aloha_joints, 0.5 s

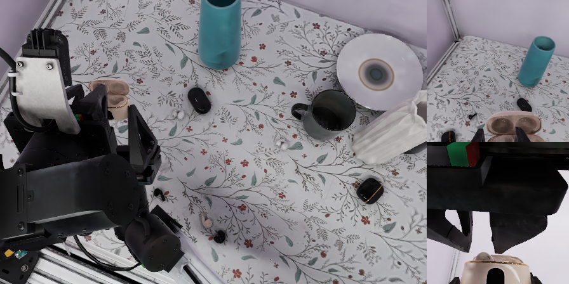R joints 71 154 121 85 32 -42, 285 169 319, 67 33 67, 35 -93 11, 54. L joints -58 97 114 -85 -56 -66, 289 188 360, 83 25 -50, 30 -95 3, 24. Camera 185 -14 757, 25 10 -96, 37 -93 0
[-1.020, 1.699, 1.997, -1.484, -0.978, -1.145, 0.26, 1.246, 2.695, 2.105, 1.491, 0.562, -0.727, 0.58]

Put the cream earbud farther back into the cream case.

[-1.000, 1.787, 2.271, -1.629, -0.960, -1.104, 0.26, 1.230, 2.611, 1.963, 1.507, 0.551, -0.690, 0.53]
